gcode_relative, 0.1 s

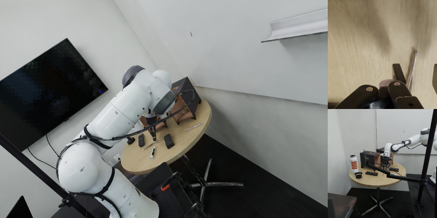R 573 -186 34, 8 43 -90, -98 18 0, 31. Camera -583 -255 579, 94 -8 -34, -26 -80 -54

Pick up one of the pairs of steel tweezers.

G91 G1 X1.3 Y-0.2 Z-2.0 A0.1 B-0.4 C0.1 S24.1
